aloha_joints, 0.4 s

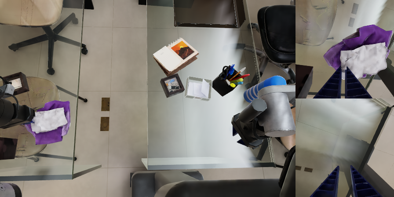R joints -66 -61 80 -130 -73 84 63, 182 -193 88, -15 -18 -97, -90 -38 21, 25. L joints -12 76 -12 -58 88 76 101, 253 585 67, 2 -9 -100, 26 -96 9, 9. Camera 141 198 841, 25 -7 -97, -2 -100 6
[-0.207, 1.323, -0.216, -1.011, 1.530, 1.331, 1.767, 0.09, -1.159, -1.071, 1.393, -2.276, -1.272, 1.465, 1.102, 0.25]

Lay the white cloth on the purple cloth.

[-0.247, 1.291, -0.233, -0.921, 1.515, 1.322, 1.827, 0.00, -1.159, -1.071, 1.393, -2.276, -1.272, 1.465, 1.102, 0.25]
